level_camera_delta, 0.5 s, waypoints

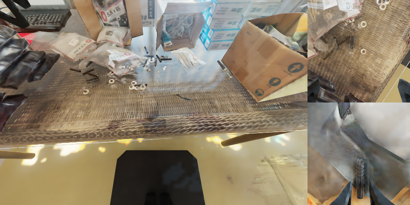R 509 200 307, -14 99 10, 58 0 81, 23. L -264 83 261, 18 98 11, 49 1 -87, 99. Base. Camera 332, 0 86 50, 100 0 0

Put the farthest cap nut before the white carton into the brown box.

R499468495499500502502 L500500500500500500500
